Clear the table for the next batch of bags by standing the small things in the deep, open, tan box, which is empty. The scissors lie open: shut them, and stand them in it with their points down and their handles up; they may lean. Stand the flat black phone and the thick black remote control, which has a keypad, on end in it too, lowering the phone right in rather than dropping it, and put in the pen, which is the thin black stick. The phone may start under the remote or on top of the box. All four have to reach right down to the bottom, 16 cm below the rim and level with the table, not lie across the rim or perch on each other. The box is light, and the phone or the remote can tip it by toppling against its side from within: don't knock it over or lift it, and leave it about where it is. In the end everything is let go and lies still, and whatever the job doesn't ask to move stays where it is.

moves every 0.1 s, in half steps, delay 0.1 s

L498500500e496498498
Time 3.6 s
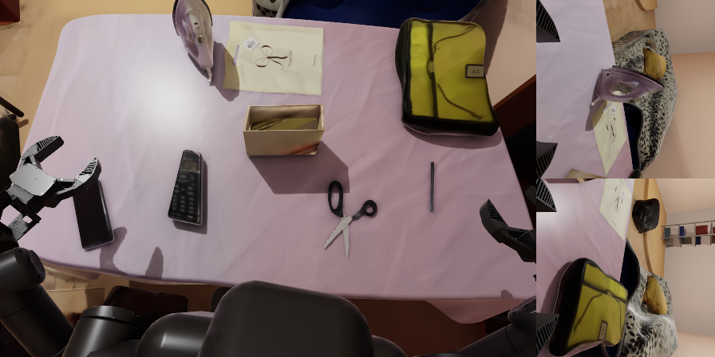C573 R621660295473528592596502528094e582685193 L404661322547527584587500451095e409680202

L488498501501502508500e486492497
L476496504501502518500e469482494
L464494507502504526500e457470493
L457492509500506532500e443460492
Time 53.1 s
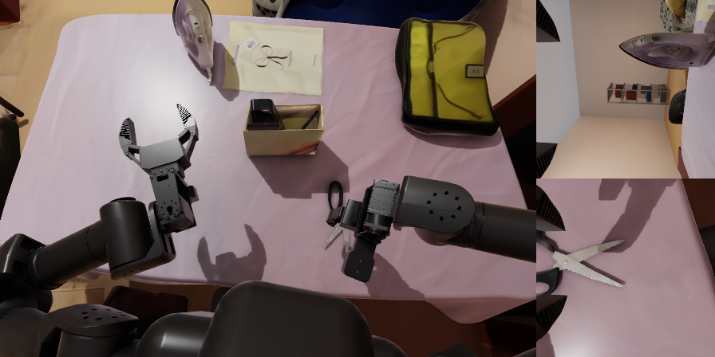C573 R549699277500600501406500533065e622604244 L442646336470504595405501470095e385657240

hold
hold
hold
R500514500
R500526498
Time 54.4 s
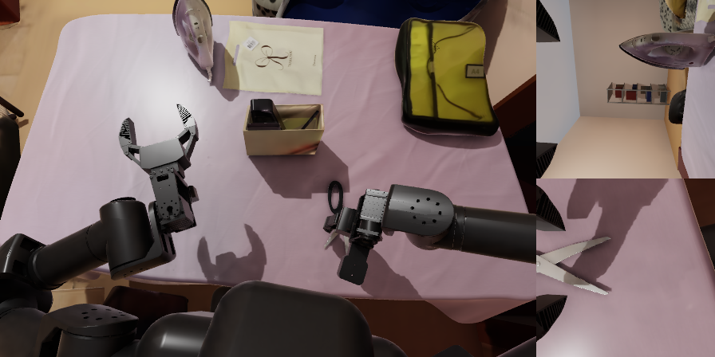C573 R549710276500600500406500533065e621609248 L442646336470504595405501470095e385657240

R500528496
R500516500
R500510498
R500510500
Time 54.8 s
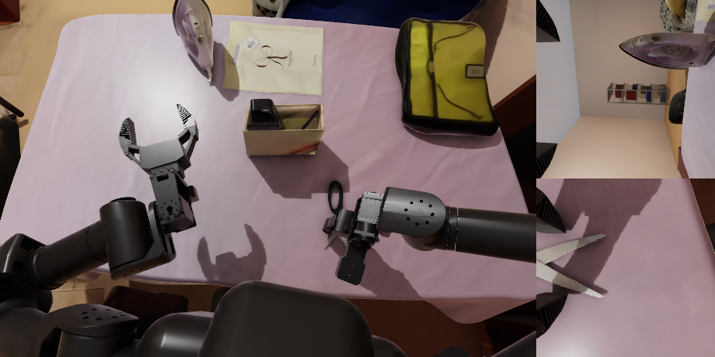C573 R549714276500600500406500533061e620611249 L442646336470504595405501470095e385657240

R500506500500500500489
R500500500500500500489
R500496500500500500478
R502494500500500500482
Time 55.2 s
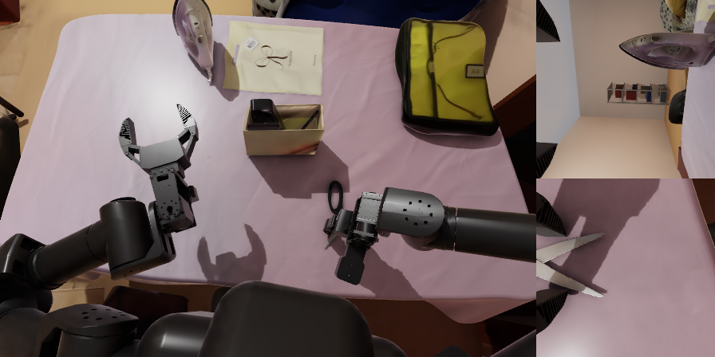C573 R549715276499600500406499533052e620611249 L442646336470504595405501470095e385657240

R502494498500500500460
R500494498500500500464
R500494498
R502494498500500498511
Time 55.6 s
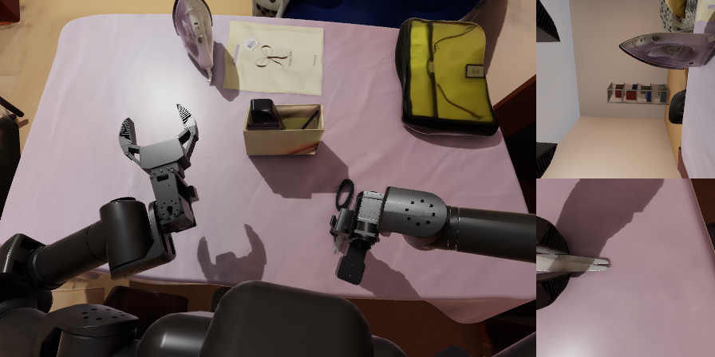C573 R549713276499600500406499533018e620610249 L442646336470504595405501470095e385657240

R502482498500500498540
R498472500500500500540
R498468502502500502536
R498470502502500502519
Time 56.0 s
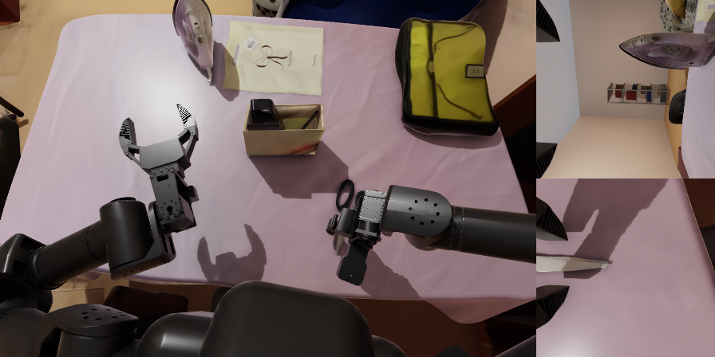C573 R549710276500600500406500533051e621609248 L442646336470504595405501470095e385657240

R498478500500500500510
R498488502
R498496502
hold
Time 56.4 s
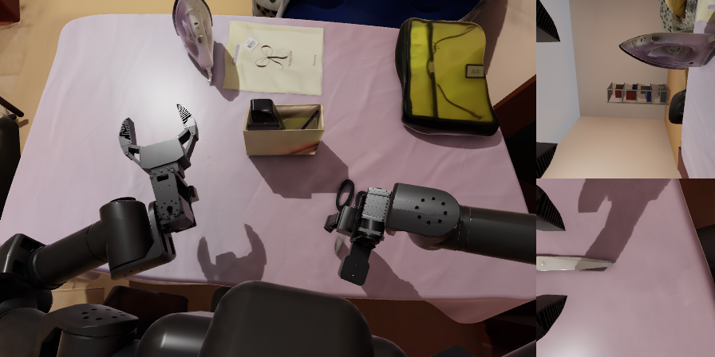C573 R549706276500600500406500533065e621608247 L442646336470504595405501470095e385657240

hold
R500500506e500502500
R502500526502496500500e497508508
R502502552502492498500e491520517
R504500576504492498500e486530525
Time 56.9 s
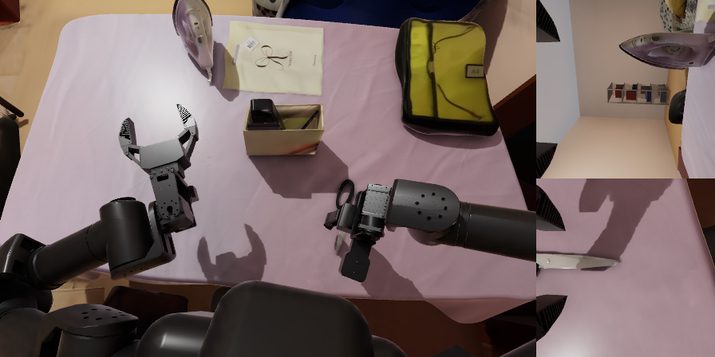C573 R549706279500600500405500531065e621609248 L442646336470504595405501470095e385657240

R505500590504492498500e484538525
R509498594502492498500e480546528
R511498591500494502500e480550524
R516500585e481550519
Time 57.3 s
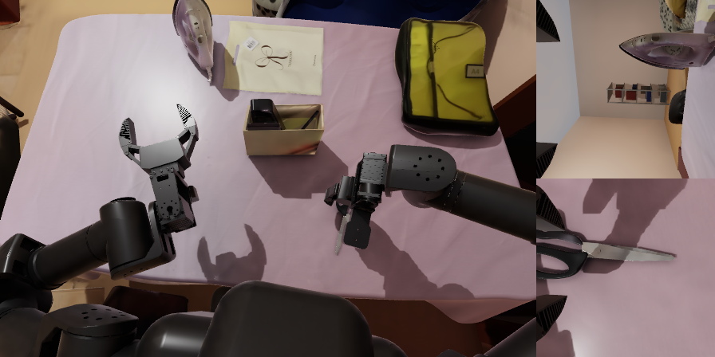C573 R551706296502600502403502524065e617616253 L442646336470504595405501470095e385657240

R520504573498500502500e481550515
R520506555e483544511
R519506539498502504500e488534507
R512506521e492522503
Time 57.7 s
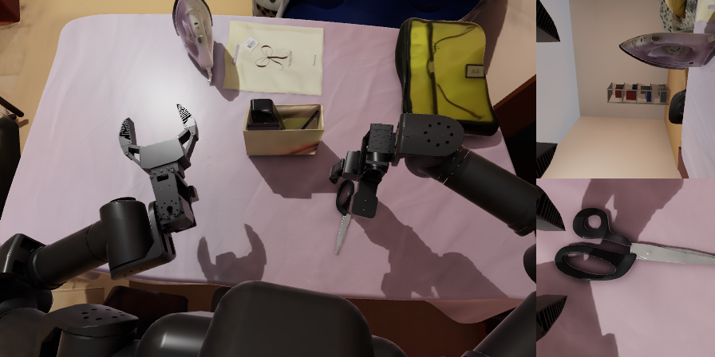C573 R555706309501600501403500522065e614625256 L442646336470504595405501470095e385657240

R505504510e496510502
hold
hold
hold
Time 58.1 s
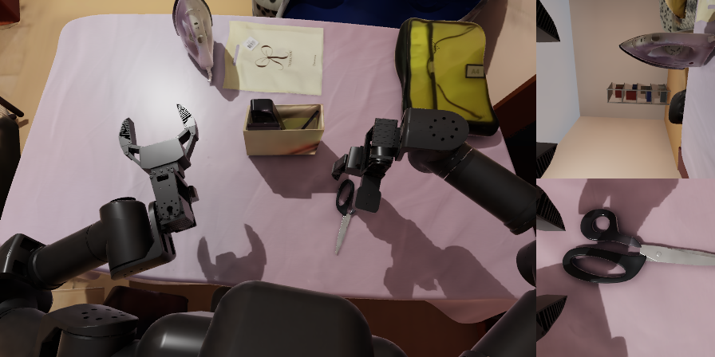C573 R556706311500600500403500523065e613627256 L442646336470504595405501470095e385657240

hold
R500512500500500500490
R500524500500500500491
R500530498498500500487
R502530498498500500491
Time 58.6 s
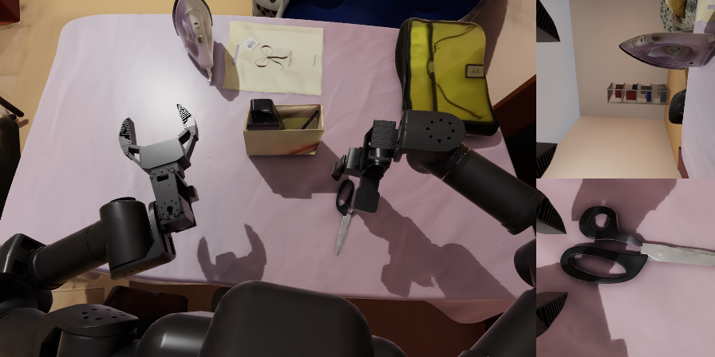C573 R556709311499600501403499523058e613628256 L442646336470504595405501470095e385657240

R502520498500500500495
R502514498
R500510498
R500508498498500498460
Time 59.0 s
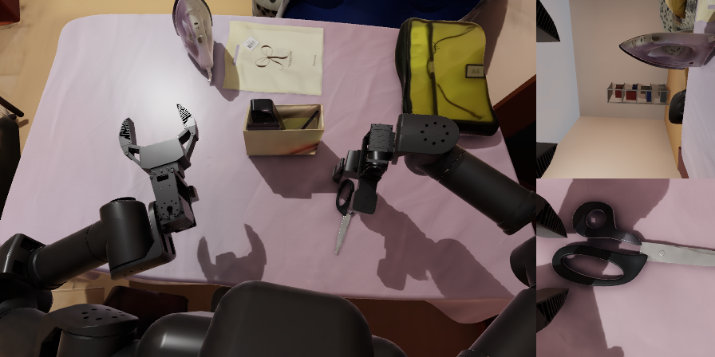C573 R556713311499600500403499523052e612630256 L442646336470504595405501470095e385657240

R500504500500500500460
R500502500500500500460
R502502498500500500464
R502502498500500500464
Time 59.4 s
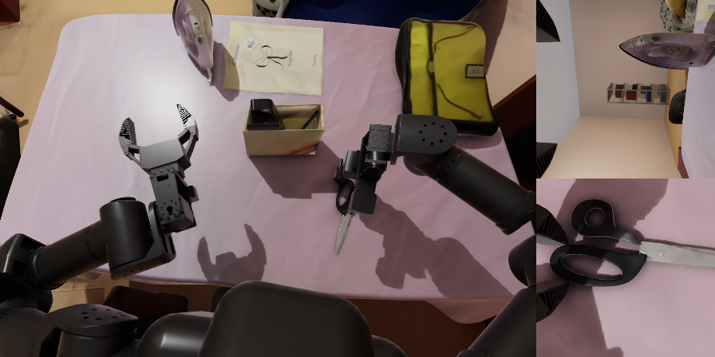C573 R556713311500600500403499523037e612630257 L442646336470504595405501470095e385657240

R500502498500500500464
R500494498
R500486498
R500476500
R500468504
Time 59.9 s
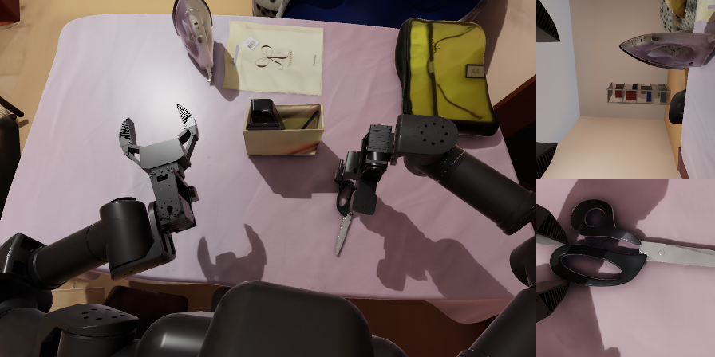C573 R556712310500600500403500523037e612630256 L442646336470504595405501470095e385657240

R498466506
R498466504
R498466502
R500464504
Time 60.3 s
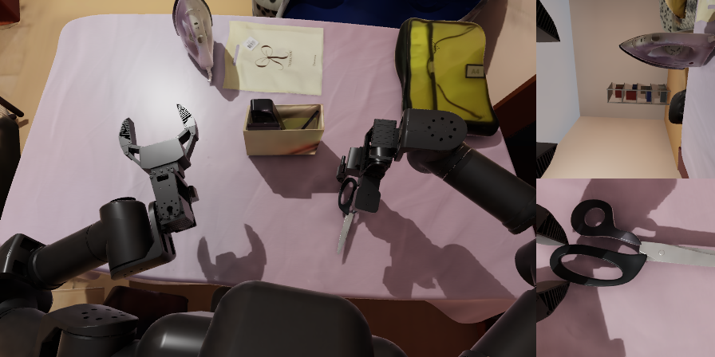C573 R556707311500600500403500523037e613628256 L442646336470504595405501470095e385657240

R498472504
R498486504
R498494502
R500496502
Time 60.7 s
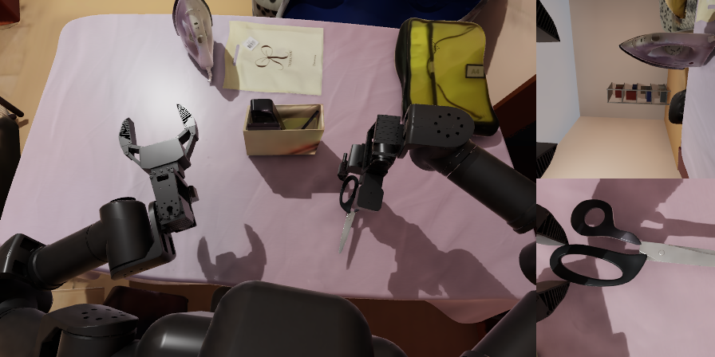C573 R556703311500600500403500523037e614626256 L442646336470504595405501470095e385657240

R500496502
R500496502
R500496502
R500496502
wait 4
R506484522508502493490e496492504
R522440581529508480490e491468515
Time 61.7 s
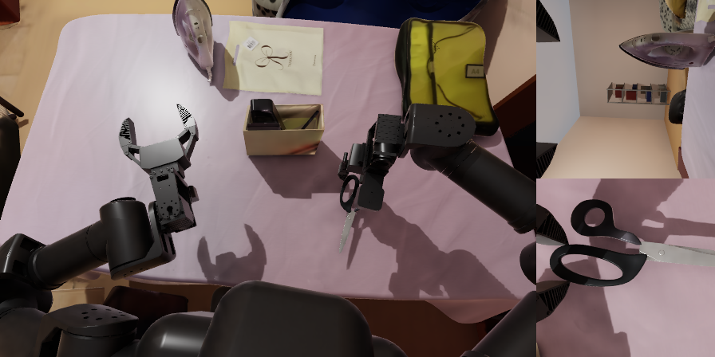C573 R556702312501600501403500523037e613625256 L442646336470504595405501470095e385657240

R537368652558514466490e484438525
R544282691583520460490e478412528
R536206686597526461490e476396522
R512306601559516480490e483434511
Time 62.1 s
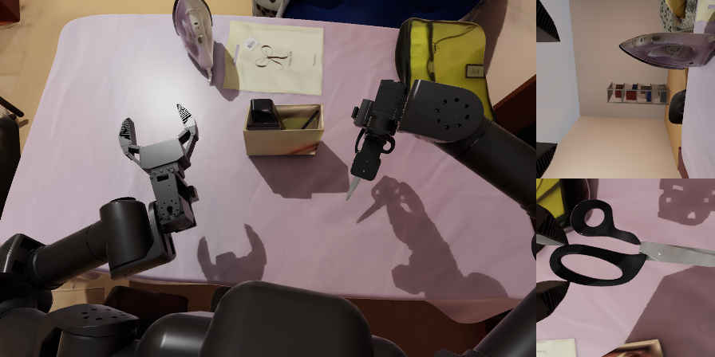C573 R566670343528586543408511539037e610613260 L442646336470504595405501470095e385657240

R499290570559516486490e480432505
R507232566577524484490e478418500
R489298539556512492490e484438499
R489352509540506495490e488456495
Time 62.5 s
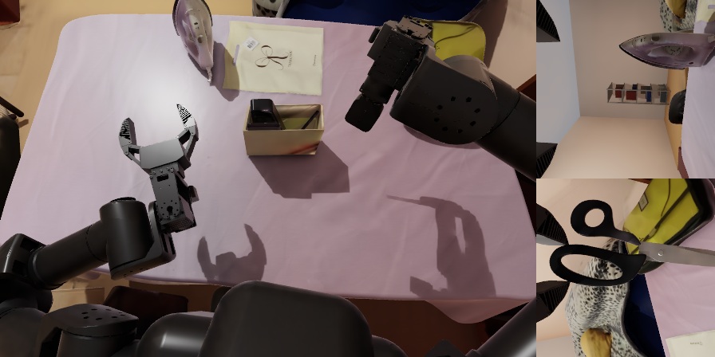C573 R567622359545553572416498554037e606598261 L442646336470504595405501470095e385657240

R494384502534508495490e490466495
R490422501522504498490e492476497
R496488500
hold
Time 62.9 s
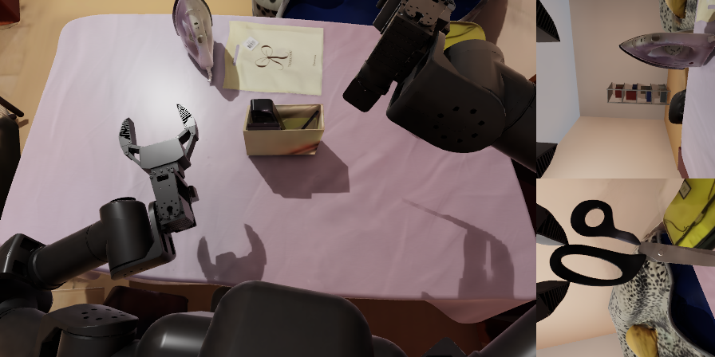C573 R566603360549538578418490556037e605592261 L442646336470504595405501470095e385657240

hold
hold
R478502502504494496490e496496502
R422512500515478485490e484488507
R351528489526456474490e473480512
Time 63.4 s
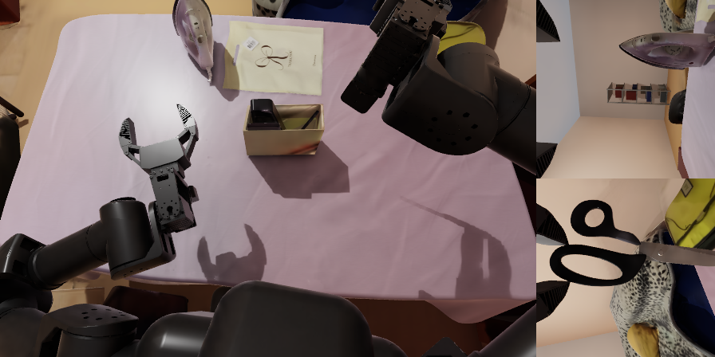C573 R562603360547534581416490553037e604591261 L442646336470504595405501470095e385657240

R306556460528438468490e465474515
R302576429524432470490e465470513
R339580414514438477490e469472508
R401562431505458486490e480482503
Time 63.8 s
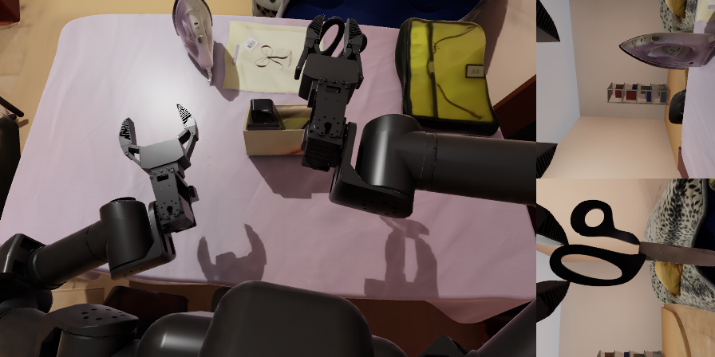C573 R525614351512510599401501512037e598586264 L442646336470504595405501470095e385657240

R466528470502484494490e492492501
R494506494
hold
hold
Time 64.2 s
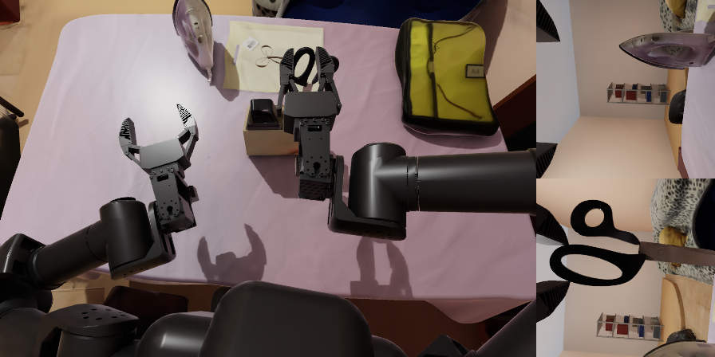C573 R517619345499509600400506499037e596585264 L442646336470504595405501470095e385657240

hold
R500510498
R500522496
R502534494498498500490
R500528494
R502528498
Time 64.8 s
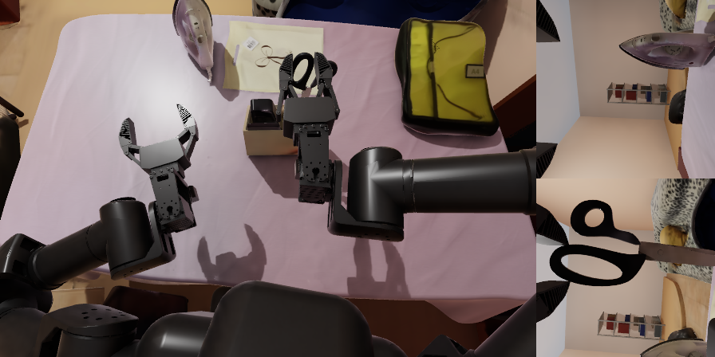C573 R517623344499508600400506498037e595586265 L442646336470504595405501470095e385657240

R500530500
R500536500
R500534500
R500534502
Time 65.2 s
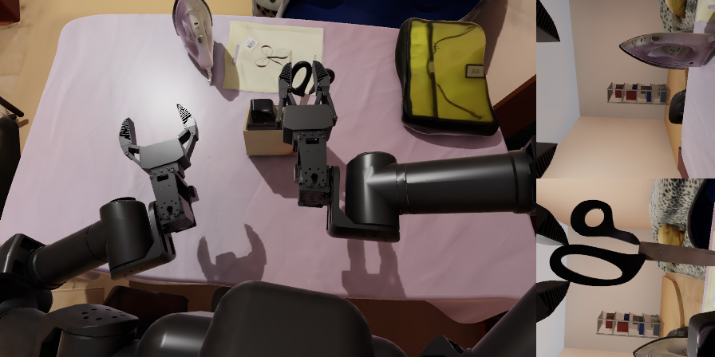C573 R516628344498508600400505498037e595590267 L442646336470504595405501470095e385657240

R500534502
R502524502
R502524500
R500526500
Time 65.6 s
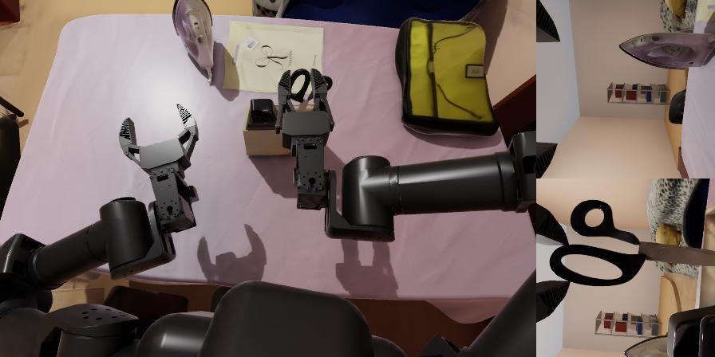C573 R516633344498508600400505498037e594593269 L442646336470504595405501470095e385657240

R498536500
R498534502
R500534502
R500534502
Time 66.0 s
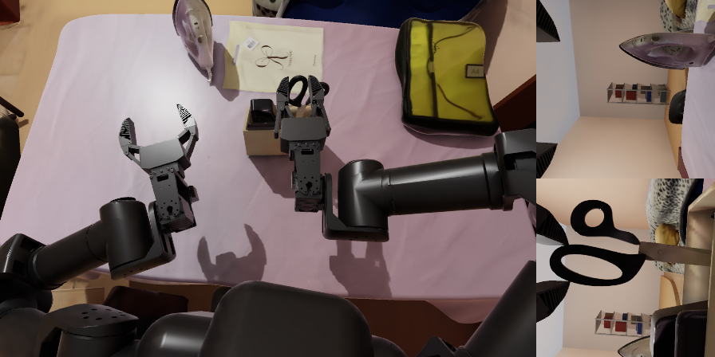C573 R516639344498508600400505498037e593596270 L442646336470504595405501470095e385657240

R500534500
R500526500
R500524500
R500528502
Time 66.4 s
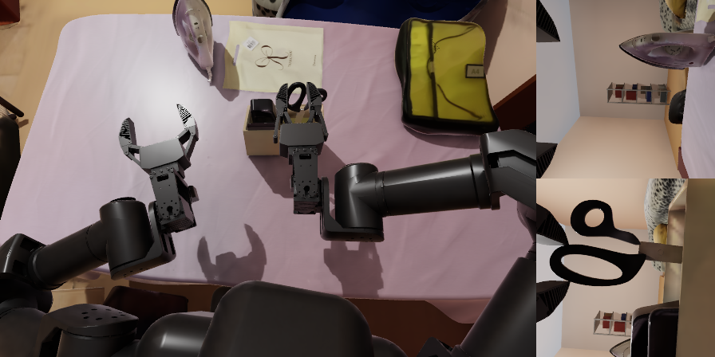C573 R515644344498508600400505498037e591600272 L442646336470504595405501470095e385657240

R500534500
R500534500
R500534500
R500534502
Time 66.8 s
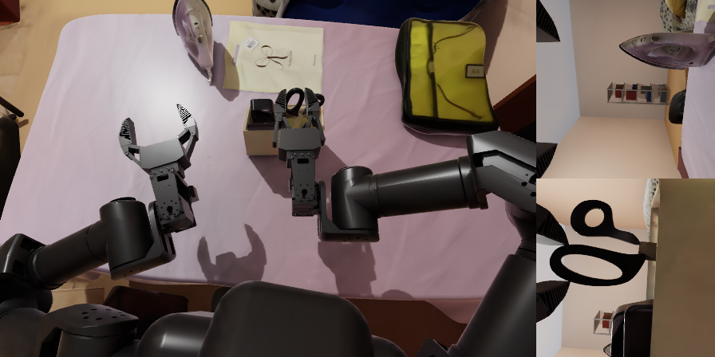C573 R515650344498508600400505498037e590604273 L442646336470504595405501470095e385657240

R500534502
R500522500
R500524500
R498526500
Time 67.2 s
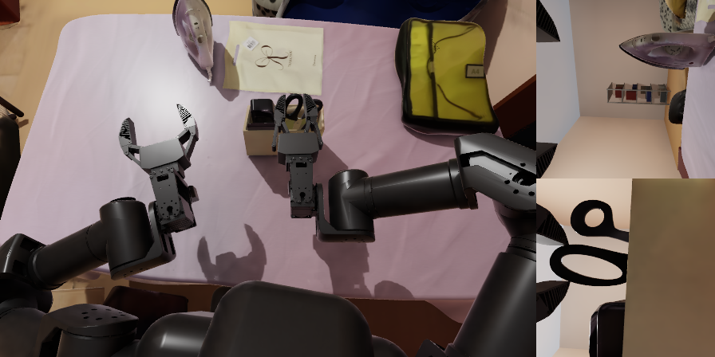C573 R515655344498508600400505498037e589608274 L442646336470504595405501470095e385657240

R500534500
R500532500
R502522500
R502516500
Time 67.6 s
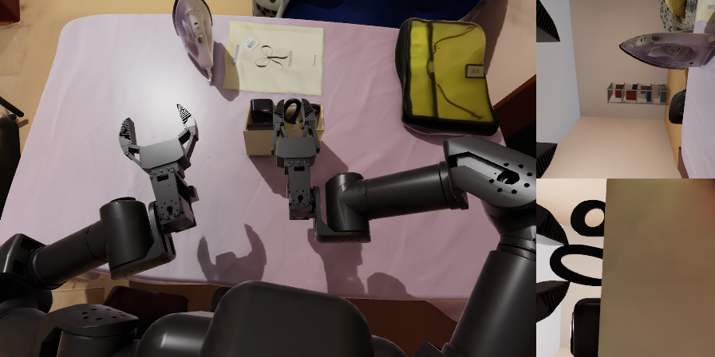C573 R514660344498509600400505498037e588611275 L442646336470504595405501470095e385657240

R502516502
R502514502500500500514
R500506500500500500509e506512498
R500502500500500500507e506510498
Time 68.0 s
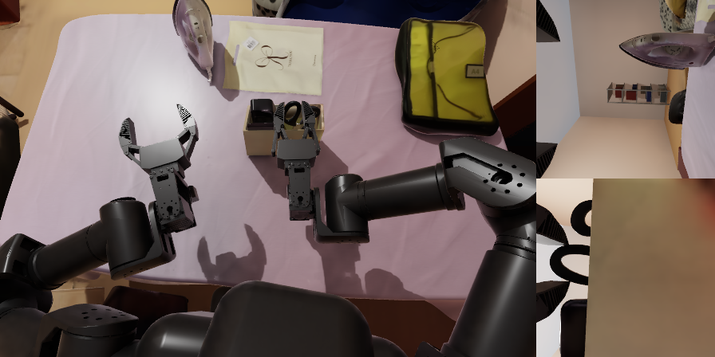C573 R515662344498508600400505498040e587613275 L442646336470504595405501470095e385657240

hold
hold
hold
hold
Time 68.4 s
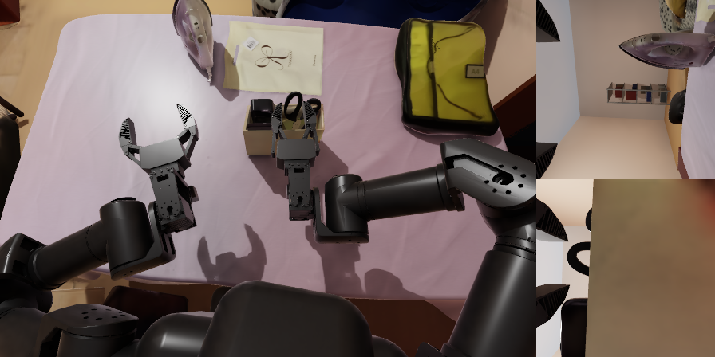C573 R515662344498508600400505498045e588614275 L442646336470504595405501470095e385657240

R502490496
R499478492
R499470490
R499468490
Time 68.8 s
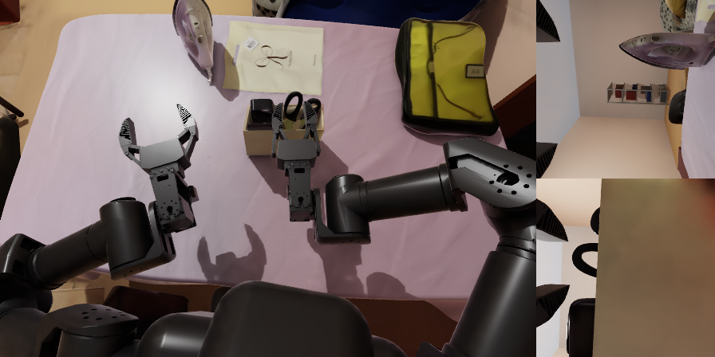C573 R515660343498509600400505498045e589612275 L442646336470504595405501470095e385657240

R499468490
R499468490
R499474492
R500486496
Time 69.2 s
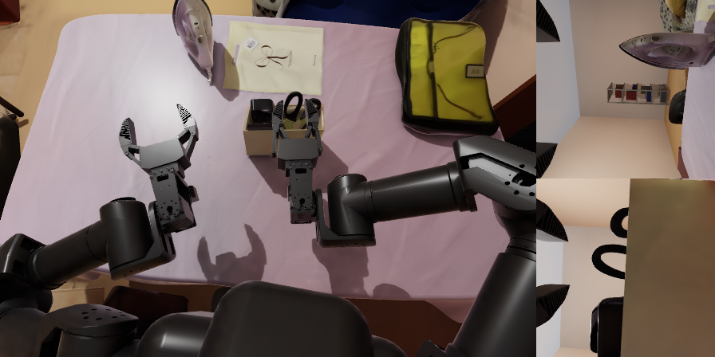C573 R515655341498509600400505498045e590609274 L442646336470504595405501470095e385657240

R500494500e508506497
Re508508497
hold
hold
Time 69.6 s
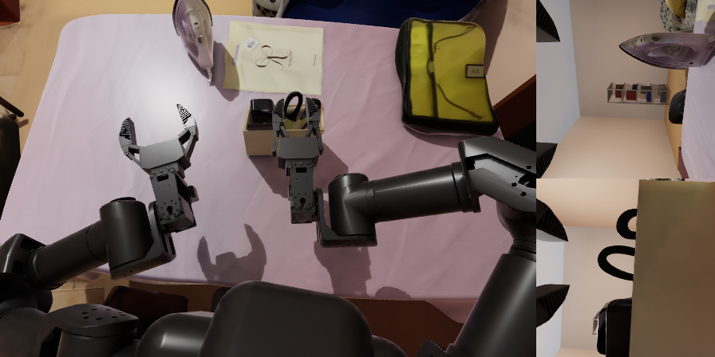C573 R515653341499508600400505498045e591608273 L442646336470504595405501470095e385657240

hold
R531492506500506498500e515488491
R610468520502522494500e554460466
R701436527503540490500e593434429
R750414511502550494500e614426395
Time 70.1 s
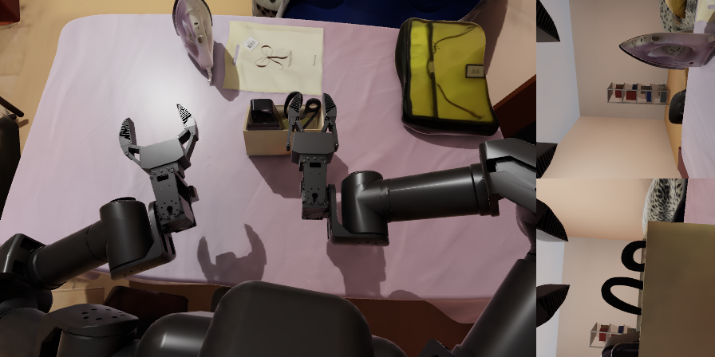C573 R530649343509508599401508509045e598604268 L442646336470504595405501470095e385657240

R745412484502550502500e609438377
R696428465503542508500e586462387
R618458469501526508500e552484424
R545480485500510504500e522494466
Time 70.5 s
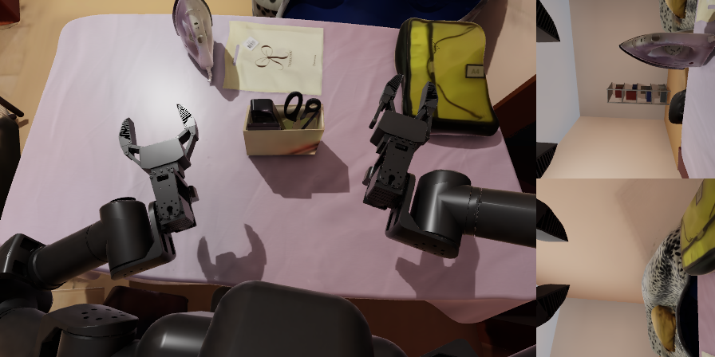C573 R574635340540508591408506539045e617594248 L442646336470504595405501470095e385657240

R508494495
hold
hold
hold
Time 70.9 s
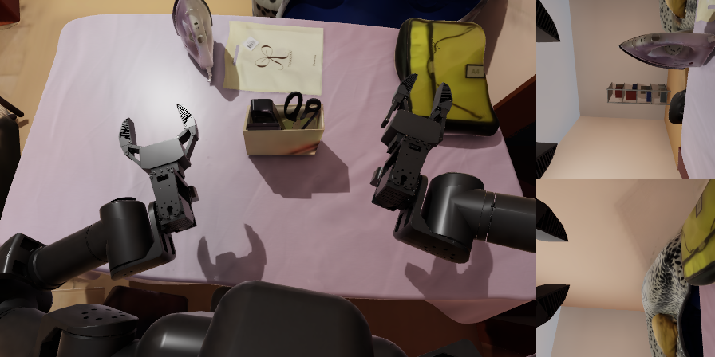C573 R577633339542509590409505542045e619593245 L442646336470504595405501470095e385657240

hold
hold
hold
hold
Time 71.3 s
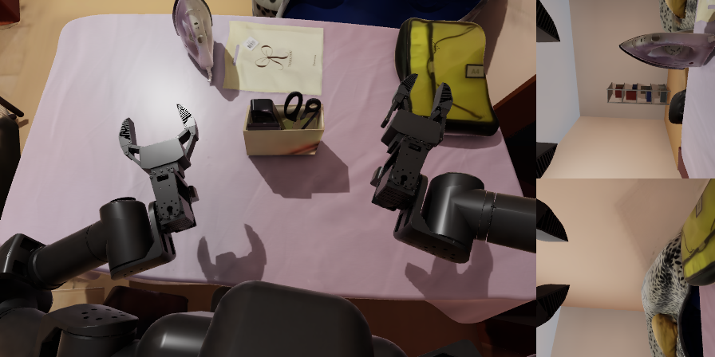C573 R577633339542509590409505542045e619593245 L442646336470504595405501470095e385657240

hold
hold
hold
hold
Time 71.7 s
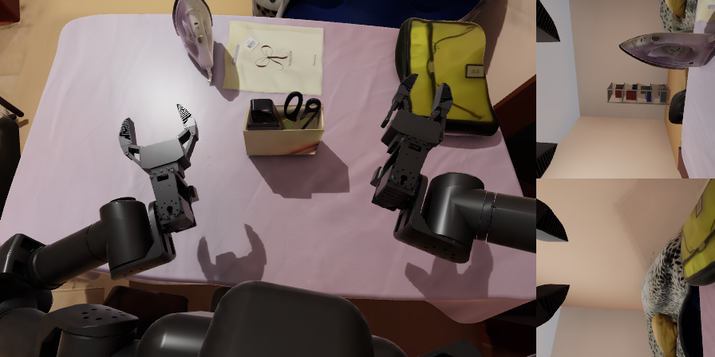C573 R577633339542509590409505542045e619593245 L442646336470504595405501470095e385657240

hold
hold
